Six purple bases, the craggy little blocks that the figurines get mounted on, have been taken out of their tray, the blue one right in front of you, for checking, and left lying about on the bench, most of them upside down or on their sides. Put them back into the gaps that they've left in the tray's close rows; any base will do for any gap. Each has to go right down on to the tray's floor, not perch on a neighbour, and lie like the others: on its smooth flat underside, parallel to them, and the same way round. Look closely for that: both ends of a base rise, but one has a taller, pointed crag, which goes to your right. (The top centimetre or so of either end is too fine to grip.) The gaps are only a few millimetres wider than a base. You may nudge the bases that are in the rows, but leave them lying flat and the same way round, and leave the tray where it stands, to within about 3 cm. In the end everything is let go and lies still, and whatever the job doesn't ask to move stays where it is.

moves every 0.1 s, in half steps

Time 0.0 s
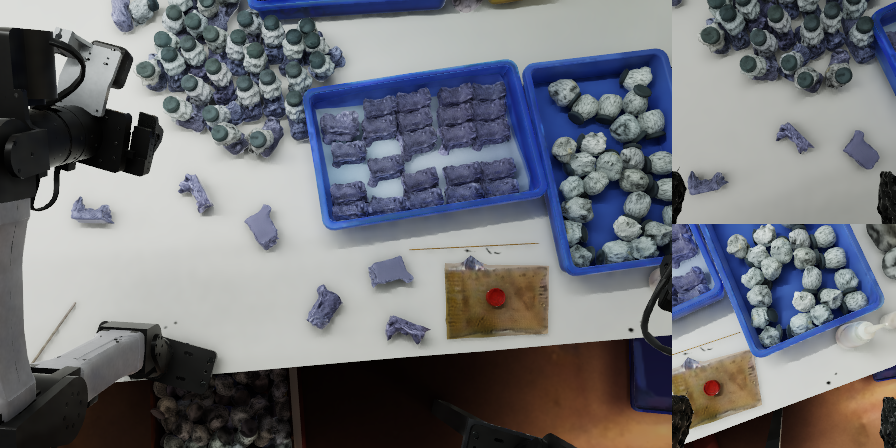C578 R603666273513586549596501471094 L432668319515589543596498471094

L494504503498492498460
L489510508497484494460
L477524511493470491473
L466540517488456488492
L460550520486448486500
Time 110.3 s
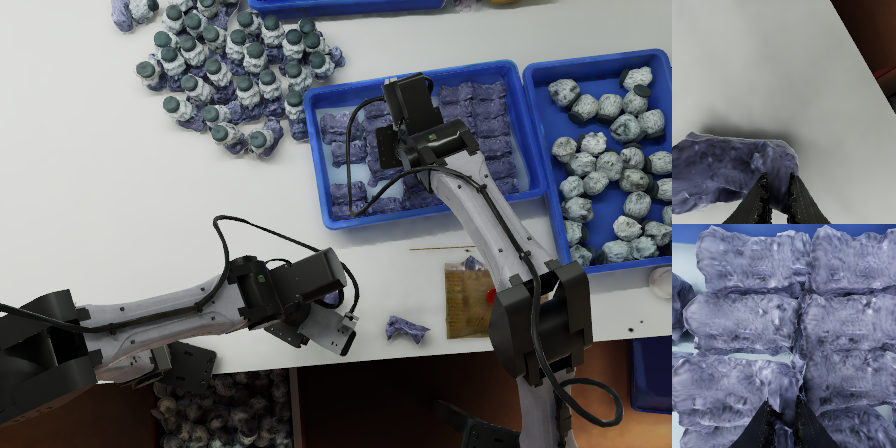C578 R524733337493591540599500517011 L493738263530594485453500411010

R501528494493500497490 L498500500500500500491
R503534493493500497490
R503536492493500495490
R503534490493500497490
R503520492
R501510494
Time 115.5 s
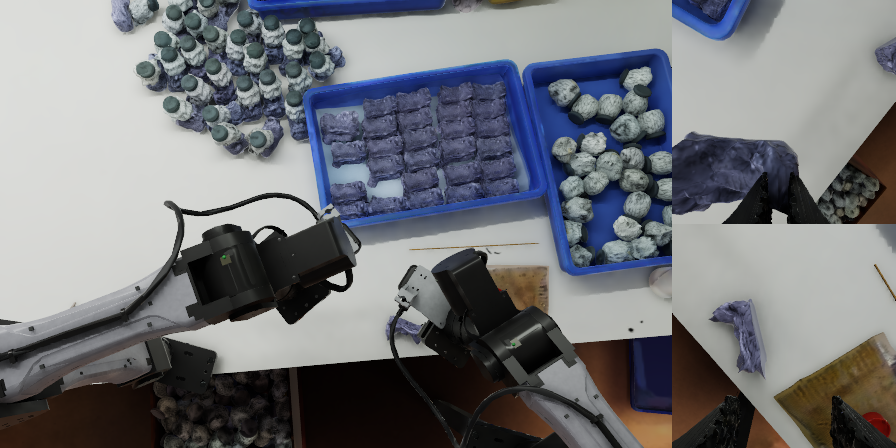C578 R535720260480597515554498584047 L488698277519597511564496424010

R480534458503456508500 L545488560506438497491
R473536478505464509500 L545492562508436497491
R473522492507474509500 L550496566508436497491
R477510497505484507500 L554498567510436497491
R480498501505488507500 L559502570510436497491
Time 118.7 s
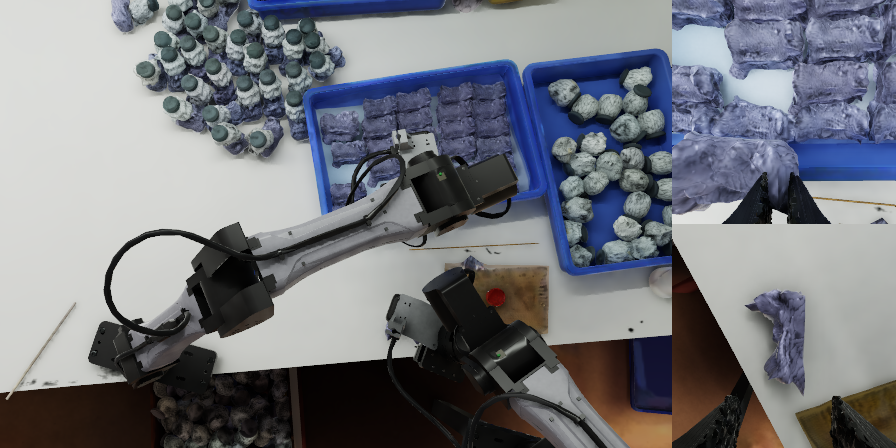C578 R533727255476596510537500593047 L525717308497595531599498514010

L507506521508496499491
L506498515506496497491
L505492509503498495491
L507494505
hold
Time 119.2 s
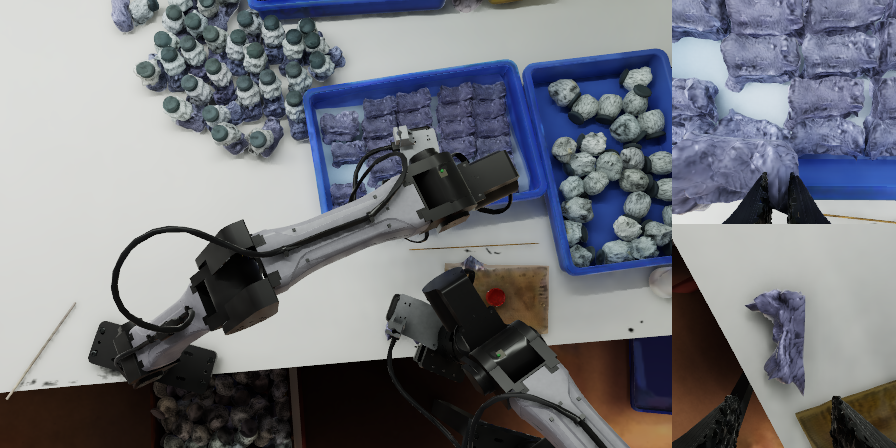C578 R533727255476596510537500593047 L526718310497594533599498515010

hold
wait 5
R499508508502500502500 L500504498494502499491
R498514516505498503500 L502504498489504495491
R494530517 L503504506481506493491
R488546516 L503504510472510488491
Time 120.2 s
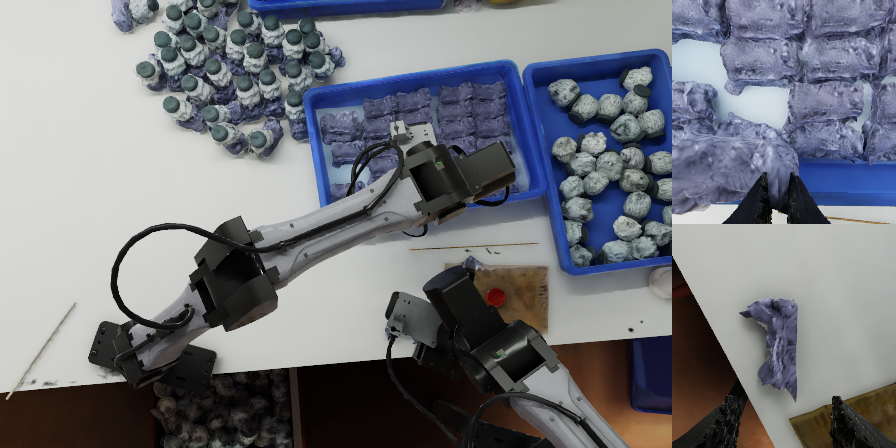C578 R532727257474596513537498593047 L526718312499595530598496517010

R489564510 L504508516468512486491
R492578501 L500516514466514487491
R493574497 L502526512466514489491
R492566497 L499534508464516491491
R493554493498498498500 L500540500469514494491
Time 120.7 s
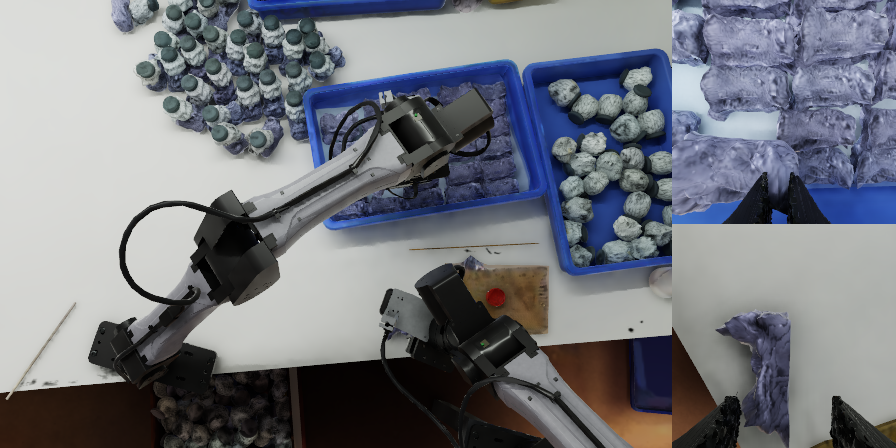C578 R531736258474596513537498593047 L525721321507598516598490517010

R496544488495498497500 L497542490474512500491
R500536488493500497500 L497530480480510501491
R504532487493502495500 L501526476482510503491
R506532485493502495500 L501522476486508502491
R506530485493500495500 L499522476486508504491
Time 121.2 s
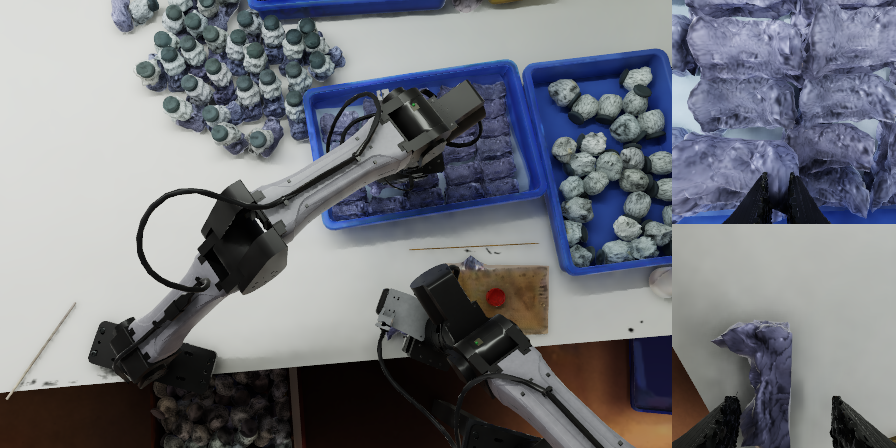C578 R530738259474596513536497593047 L525727322506599511598492516010

R506530485493500495500 L495520477486508504491
R506530485493500495500 L495522477487508506491
R506526487495500497500 L495522477487506506491
R505514491 L495522477487506506491
R502504498 L495516477488506504491
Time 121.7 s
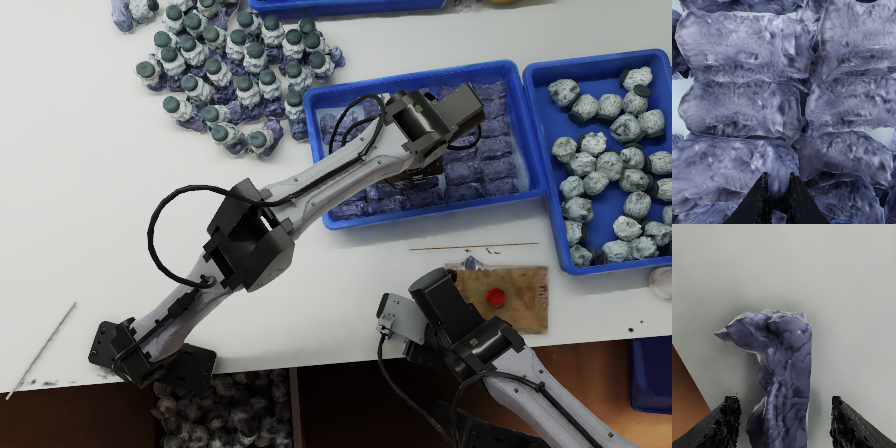C578 R530741257476596510536499593047 L525731322504600509599495516010

L495510477488506504491
L494512475488506504491
L494512475488506504491
L494512475488506504491
L494512475488506504491
L494510475488506504491
L493510477488506504491
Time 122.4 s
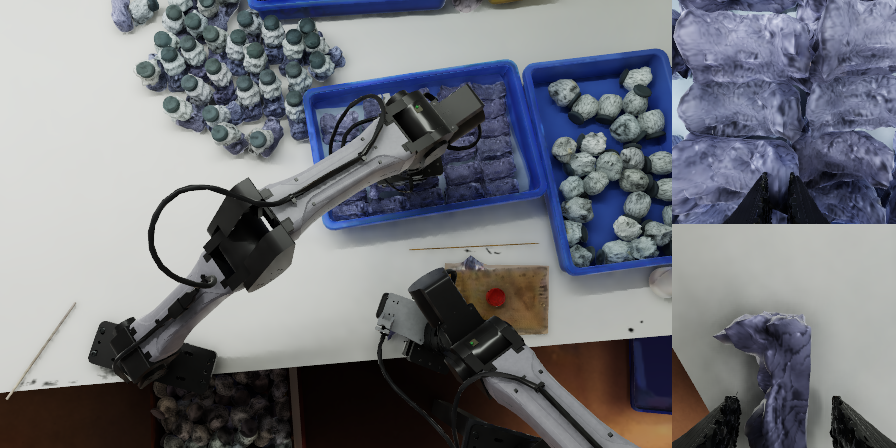C578 R530741257475596510536499593047 L525731322504600508599495515010

L493510477488504504491
L493510479488502504491
L493510481490502503491
L494510483490500503491
L492510485490500503491
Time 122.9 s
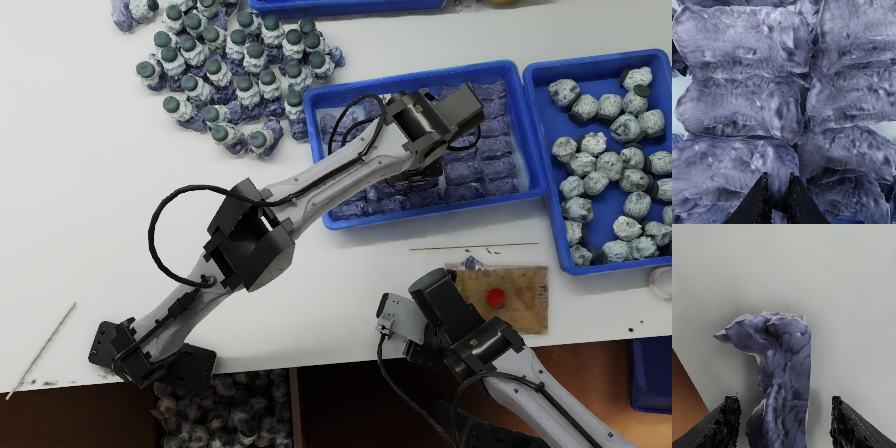C578 R530741257475596510536499593047 L524731322504600507599495513010

L492510485492498503491
L492510485492498503491
L494510485492498503491
L492510487492498503491
L492510487492498503491
L492510487492498503491
L492510487492498503491
L492510487492498503491
L492510487492498503491
R500500500500500500463 L492510487492498503491
R500500500500500500463 L492510489492498503491
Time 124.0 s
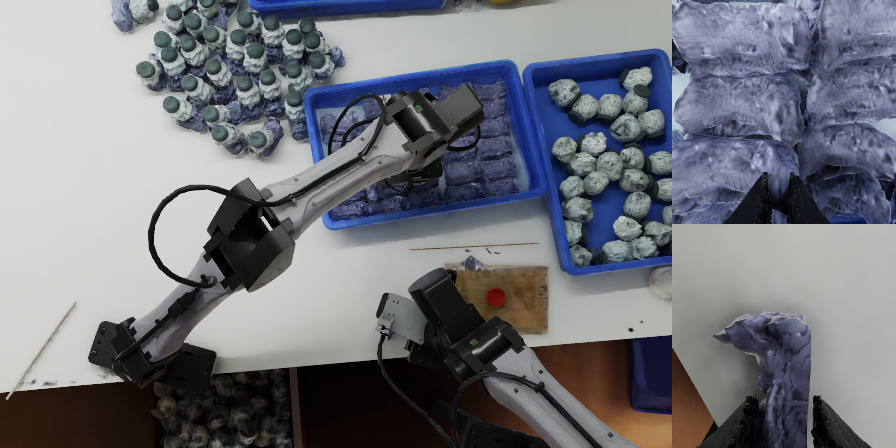C578 R530741257475596510536499593023 L524731321504600507599495513010

R500500500500500500481 L492510487492498503491
R500500500500500500493 L492510487492498503491
R500500500500500500493 L494510487492498503491
R500500500500500500493 L494510487494498503491
L494508487494498503491
L492510489494498503491
L492510489494498503491
L492510489494498503491
L492510489494498503491
L492510489494498503491
L492510489494498503491
L492510489494498503491
L493500491
L495492491496498501491
L495480493498498498491
L497470494499498496491
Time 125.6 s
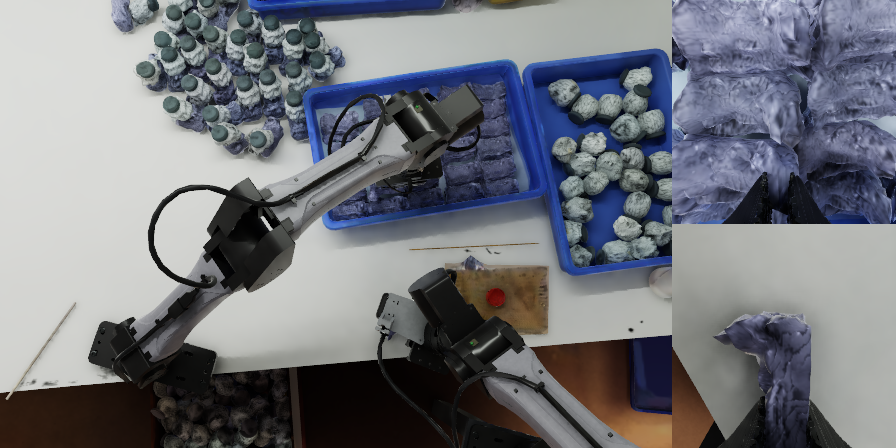C578 R530741257475596510536499593017 L524731321504600506599495513010

L497466494
L497464496503498493491
L500464500505498493491
L503464504507498493491
L507464503507498493491
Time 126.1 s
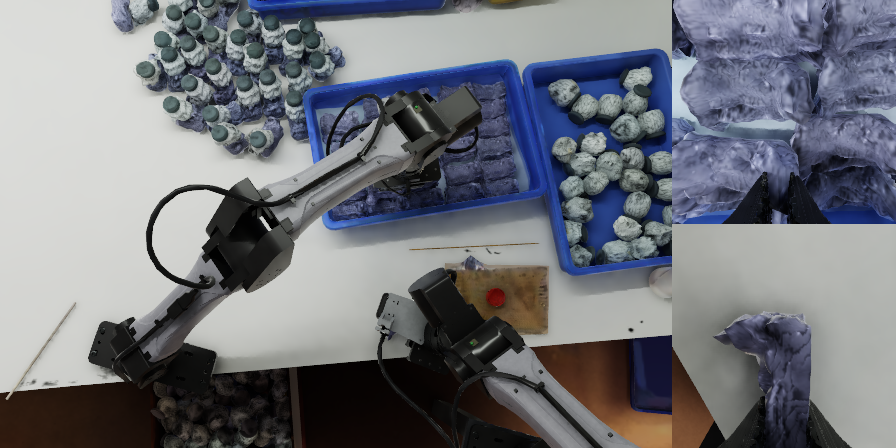C578 R530741257475596510536499593017 L524731319504600503599496513010

L508464501507498493491
L508466501507498493491
L510468501507500495491
L510474499505500495491
L510478499505500495491
L510482497506500497491
L508490497
L508488497
L508494497504500499491
L507500495
L508500499504500501491
L506504501
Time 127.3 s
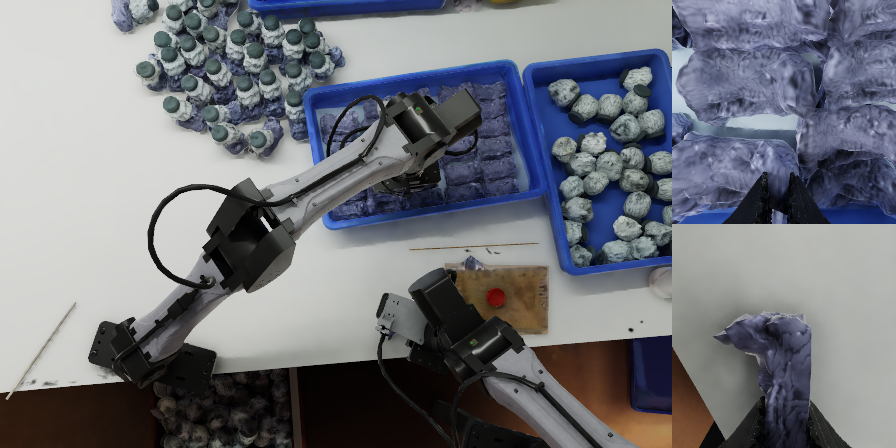C578 R530741257475596510536499593017 L523733318503600501599497513010

L507500503
L509496505506498499491
L509496505506498499491
L509496507506498499491
L509496507506498499491
L509496505506498499491
L509494505508498499491
L509494505508498499491
L509494507506498499491
L509496505506498499491
L509494505506500499491
L509496505506500497491
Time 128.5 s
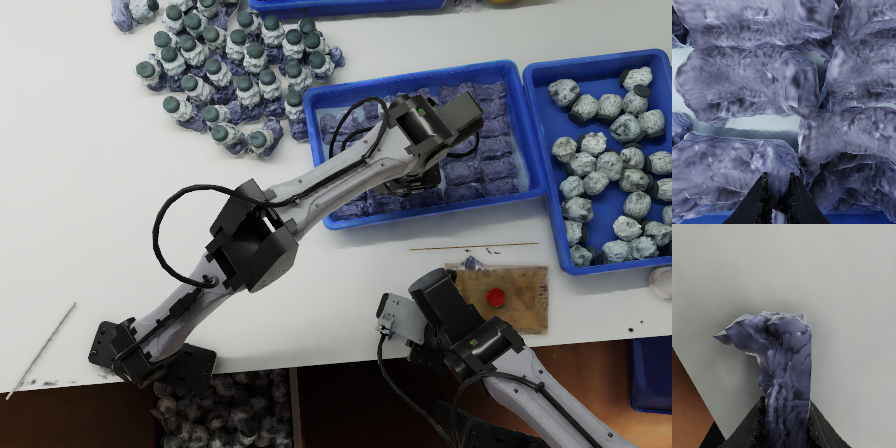C578 R530741257475596510536499593017 L524733318501600501599498513010

L507496505
L507496507
L507496507
L505496505
L505496505
L503496504
L503496504
L503496504
L503496504
L503496504
L503492504
L503488504
L499488508
L498488514503498495491
L497490519
L497492523503496495491
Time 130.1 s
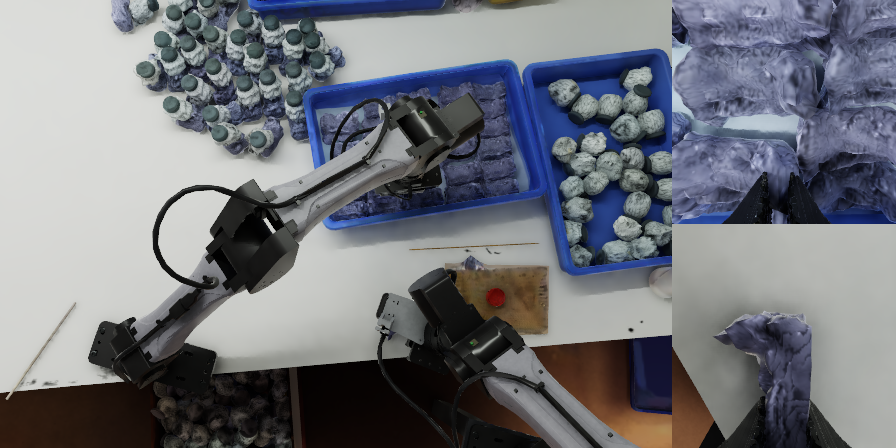C578 R530741257475596510536499593017 L524733318501600502599498513010

L497496523503496495491
L497498525503496495491
L498500527503494495491
L496504529503494495491
L496506527503494495491
L493512525504496497491
L495512523
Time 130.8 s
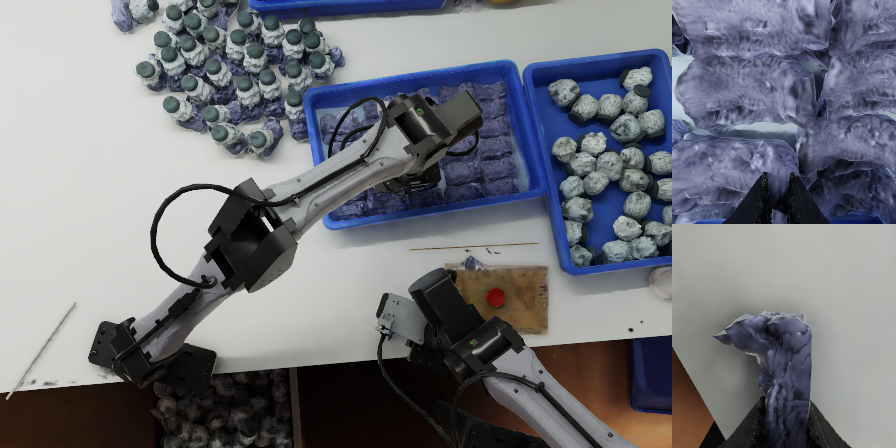C578 R530741257475596510536499593017 L524733319502600503599497514010

L495510519
L494510517
L494510517
L494510517
L494510517
L494510517
L494510517
L494502517
L492496517
L493494523504496499491
L492492529508496501491
L494494531510496501491
L497494533512498500491
L500498528512498500491
L502502526510500501491
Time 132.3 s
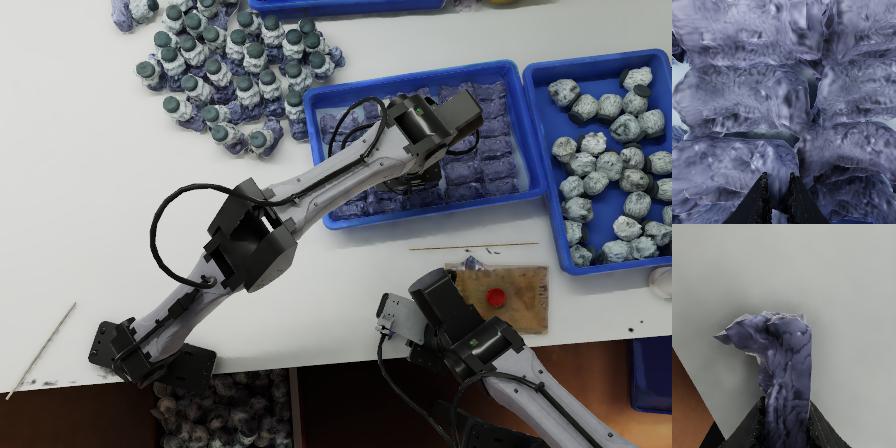C578 R530741257475596510536499593017 L525733320504600506599495514010

L499508518506500501491
L489514510
L485516506499498506491
L482512505499498508491
L483504506499498506491
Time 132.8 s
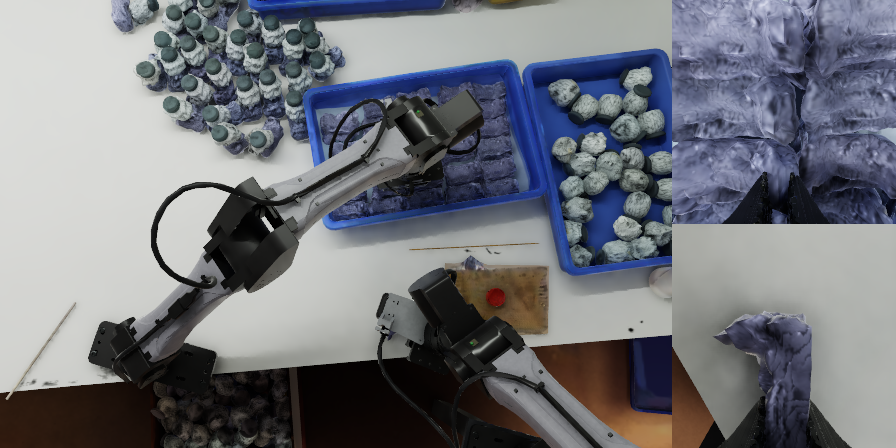C578 R530741257475596510536499593017 L526735321505600507599494514010

L483504506499498506491
L482504505499498508491
L482504505499498508491
L484504504501500506491
L487504506
L488504502
L490504501
L490504501
L492504499
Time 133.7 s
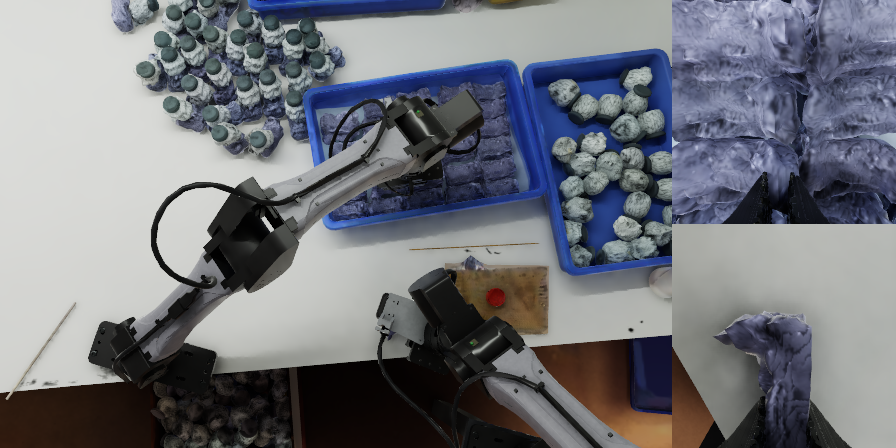C578 R530741257475596510536499593017 L525735322505600509599494514010

L492504499
L492504497
L493504497
L494504499
hold
hold
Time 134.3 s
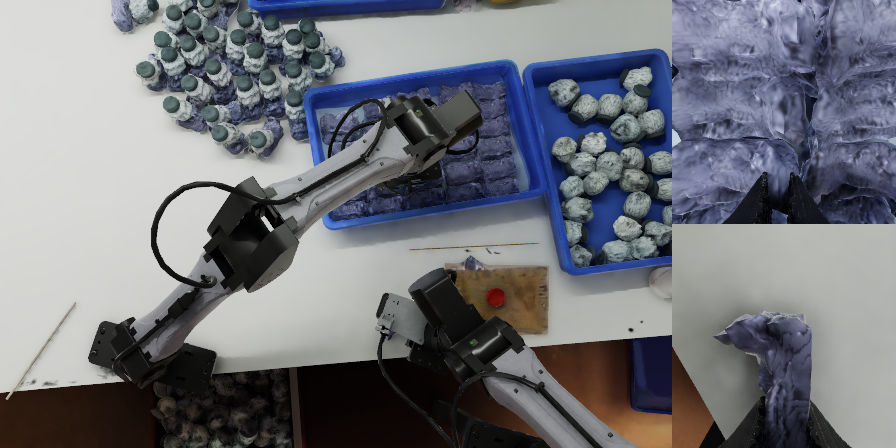C578 R530741257475596510536499593017 L524735322503600508599496515010

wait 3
L504498501504500499491
L507494505508500499491
L513488504516500498491
L516482502522500497491
L523480503527500494491
L525478503529500494491
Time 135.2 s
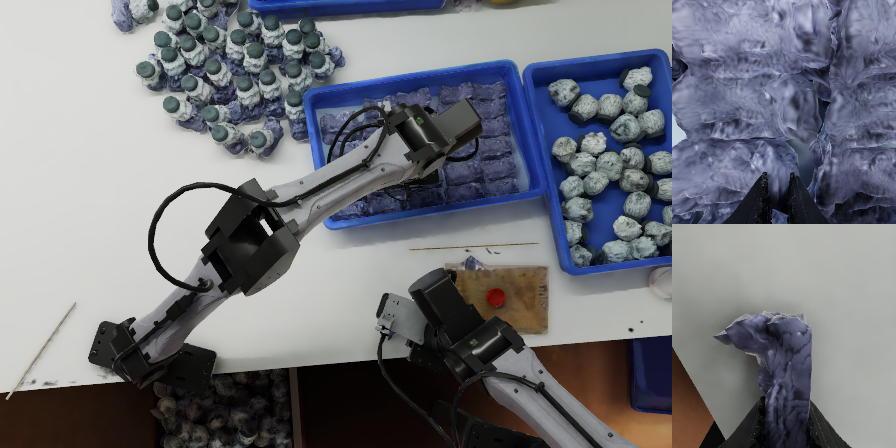C578 R530741257476596510536499593017 L523736322500599514599499513010

L522480499529500492491
L522482497527498492491
L520486497519498491491
L516490498513496492491
L514496498507496493491
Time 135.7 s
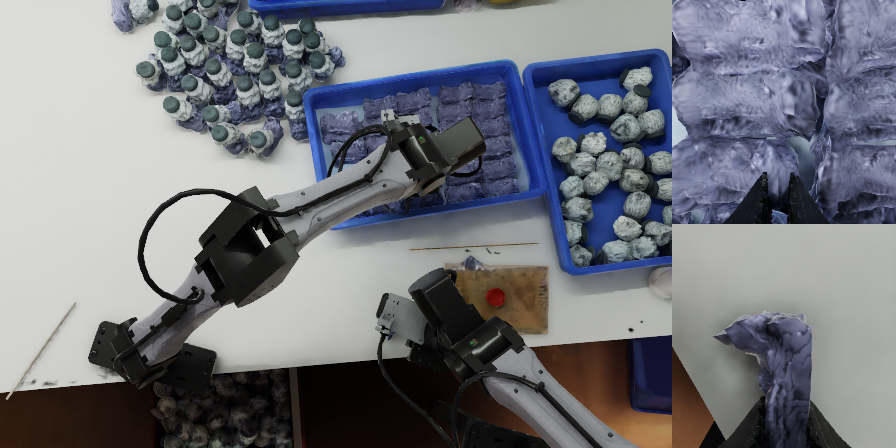C578 R530741257476596510536499593017 L523736321498597523599499511010

L512500496505496495491
L510504497505496495491
L510504497505496495491
L510504497505496495491
L508504497503496495491
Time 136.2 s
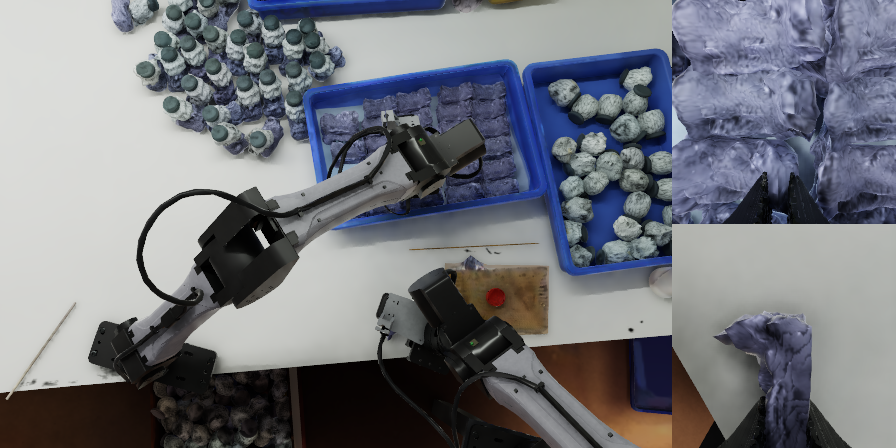C578 R530741257476596510536499593017 L523737321498597524599499511010

L508504497503496495491
L510504497503496495491
L510504497503496495491
L510502497503496495491
L510502497503496495491
L510502497503496495514
L508504497503496495513
L510504497503496495511
L510500499503496495500
L510500499503496495500
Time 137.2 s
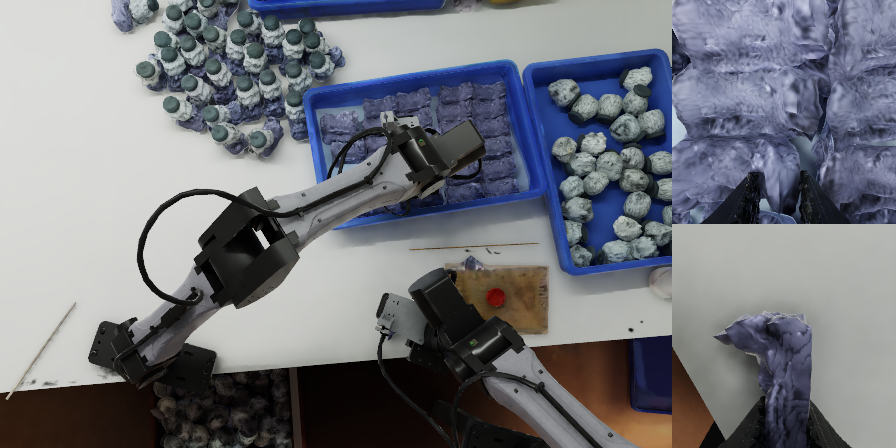C578 R530741257476596510536499593017 L523737321498597524599499511022

L510500499503496495500
R498486502 L512490498505496493500
R497470505502500502490 L512480498505498491500
R494430513513502508490 L514452500506498487500
R487390522525504517490 L519424503509498480500
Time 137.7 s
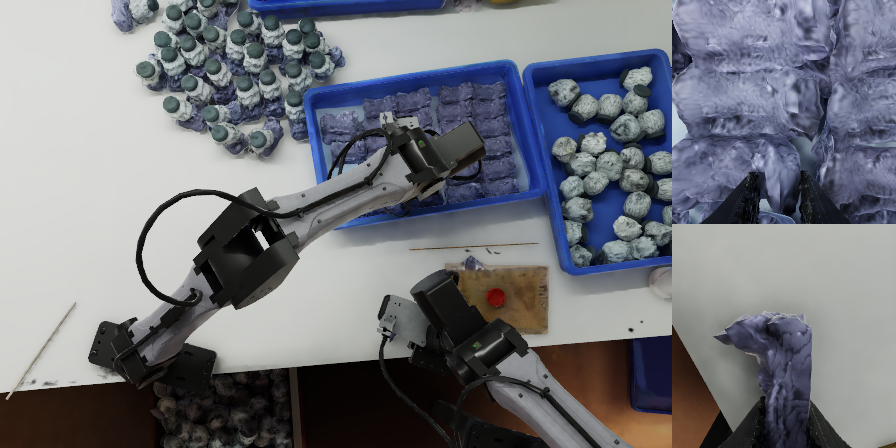C578 R531738256474596512536498593017 L523737321498597525599499513022

R483382537531514522490 L520406499510496474500
R484398541531524522490 L524388497510492470500
R493440533523536519490 L522374483507484463500
R498464531519544520490 L518372467502476459500
R498474531517546522490 L507374451496470456510
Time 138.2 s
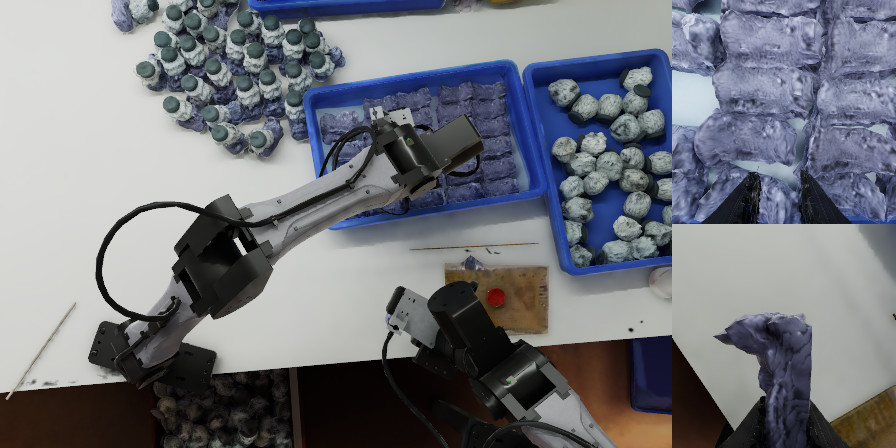C578 R529724260466589530551490586017 L522725319505596528597488521024

R498482531518546524490 L505378439492470457510
R494480531518540524490 L508392440490474459505
R489476536520540525490 L501398437488474461500
R487470538520540527490 L492402432484472462500
R487470538520536527490 L491410437485476466500
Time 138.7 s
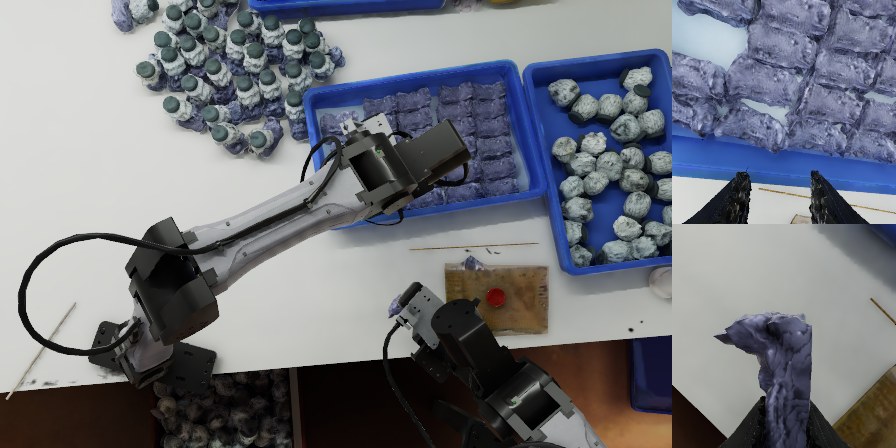C578 R529725262466584542570492571017 L519711311517595526588473539031

R488468540520538529490 L486406433485476464500
R486466540521538531490 L482406428483476464500
R483466539520534529490 L482416430483478468500
R482464543521538535490 L480412428485478464500
R480460545522542539490 L475416425483478464500
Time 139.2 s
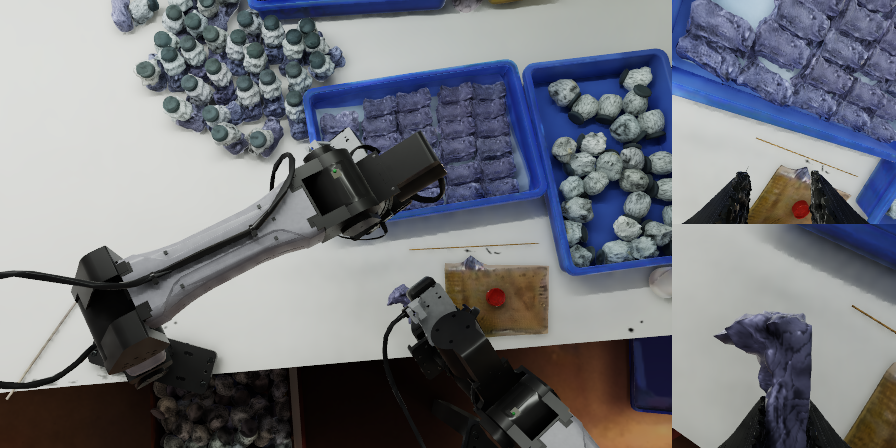C578 R528724265465577553583499556017 L514700301526594524576465555031

R484462541519532534490 L483432440486484470500
R482456543521534537490 L495442450488490471500
R478452546522538541490 L498460456490494475500
R476452548523542547490 L498476460491498481500
R475450550521544551490 L506472471495502482500
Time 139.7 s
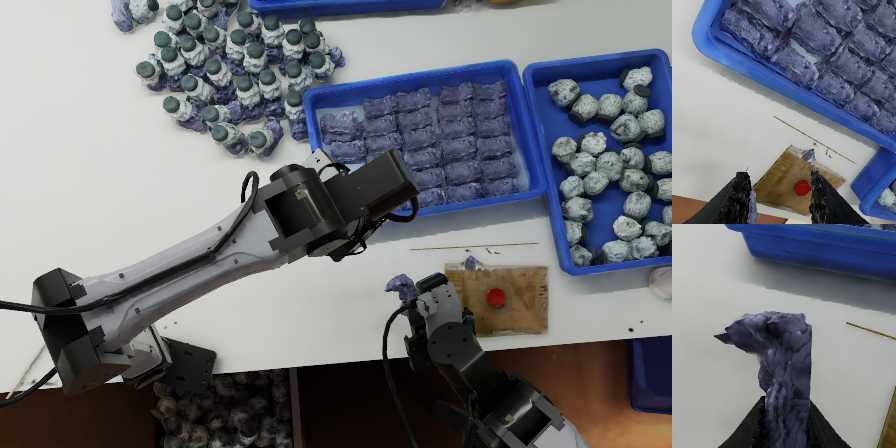C578 R525722269463568564591512539017 L508698294529594520569465563031

R475450554522544555490 L518462481499502480500
R473452554520542556490 L520460485499504480500
R473454552518542558490 L520460485501504480500
R471450553519540560490 L520458485501504480500
R471448553519538562490 L520458485501504480500
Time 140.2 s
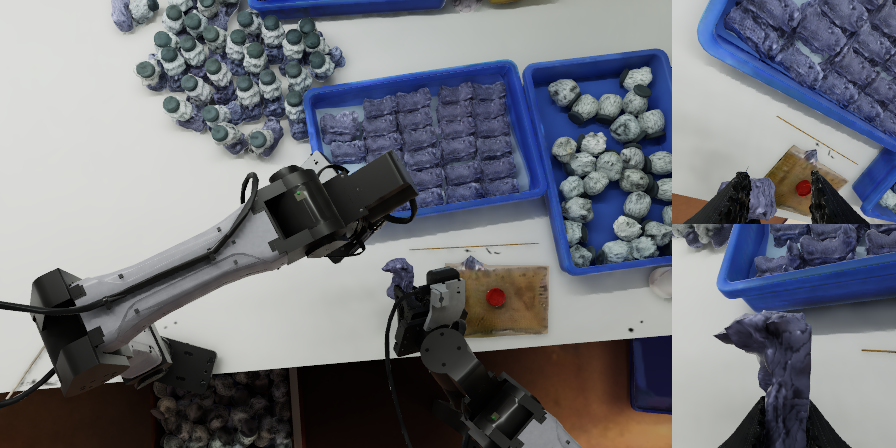C578 R521720275462555575591536520017 L508698294529594520569465563031

R473448552519538562490 L520458485501504480500
R473446552519536564490 L518462487501504482500
R471444551519536564490 L513474492500502488500
R473444552519534566490 L510490497499502494500
R473444550518532568490 L506498499
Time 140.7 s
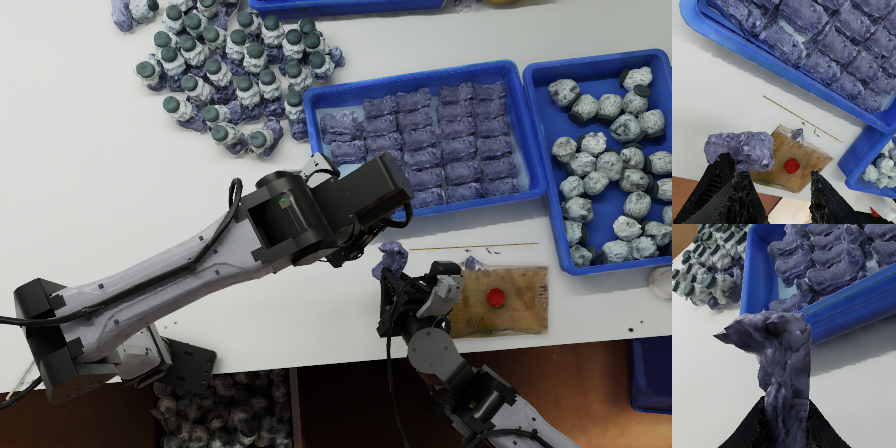C578 R517718281463543582581558506017 L510694292537591520567459562031

R475440550518530568490 L504498501
R474438546519526564490 L502498502
R477436540520522556490 L503498504
R477438538519518550490
R479436535518516544490
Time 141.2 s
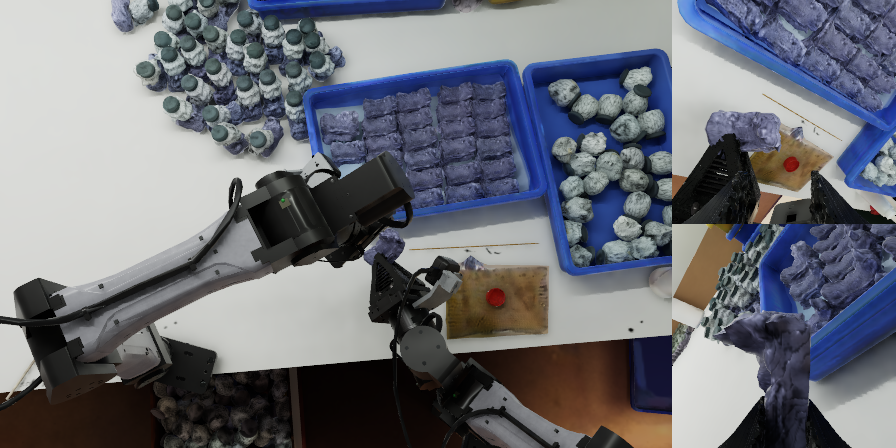C578 R514717286464531588562579498017 L510693292537591519567459562031

R477440536518514540490
R478442531517510534490
R480452527516508526490
R483462525513508520490 L500506500
R485466522512506516490 L498506500
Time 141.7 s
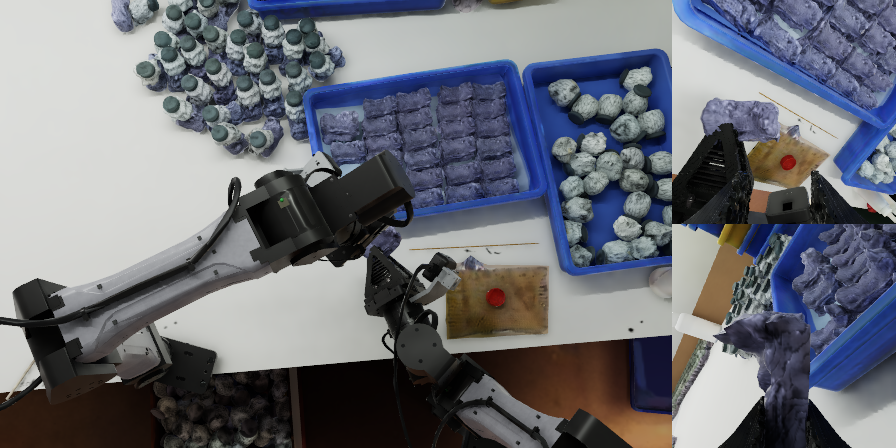C578 R512715289465526590554584497017 L511693292538590520566458562031

R487464520512506514490 L498506500
R489460520512506512490 L498506500
R488460518512506512490 L498506500
R488462518512506512490 L498506500
R490464518512506510490 L498506500
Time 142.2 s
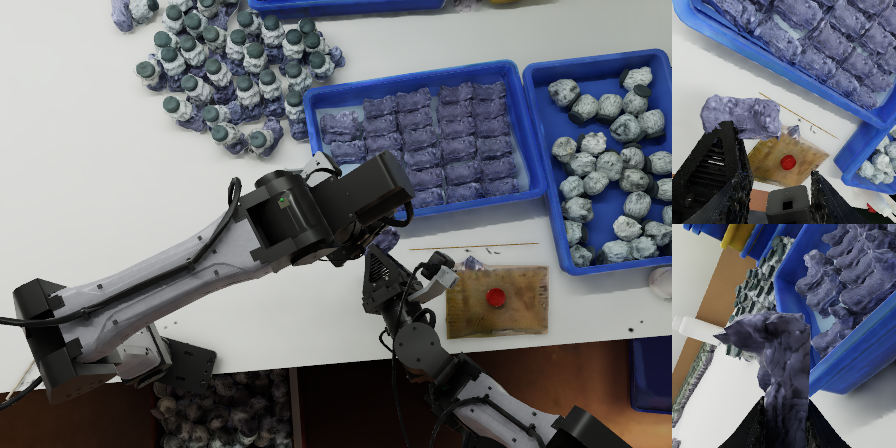C578 R511714290465524591552586497017 L511693292538590520566458562031

R492468515510504511490 L498506500
R497478508507502507490 L498504500
R499490504
hold
hold
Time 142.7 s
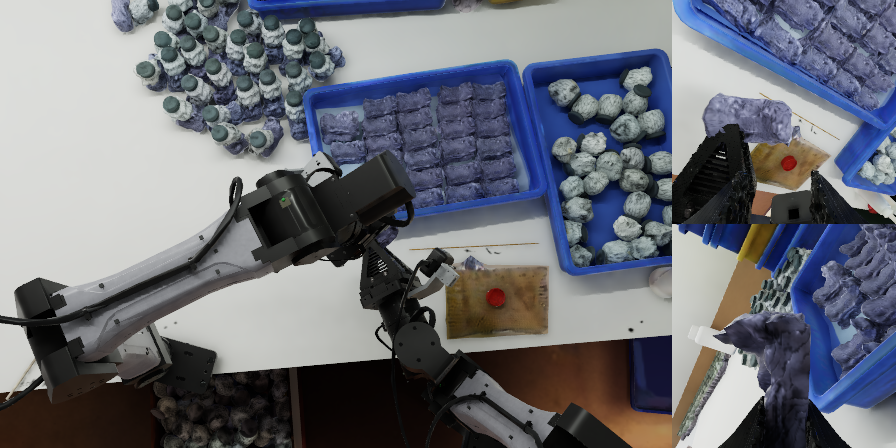C578 R510711291465519592548588500017 L511693292538590520567459562031

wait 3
L505508503
L511512507502500500500
L518524510
L524532513
L520526509
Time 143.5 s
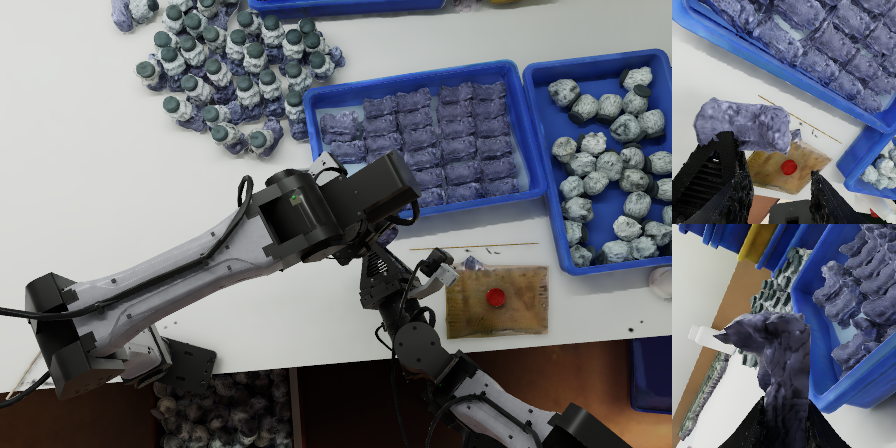C578 R510710291465519592548588500017 L512695293537591519567459562031

L518532510
L516528510
L516530510
L513524508
L511520508
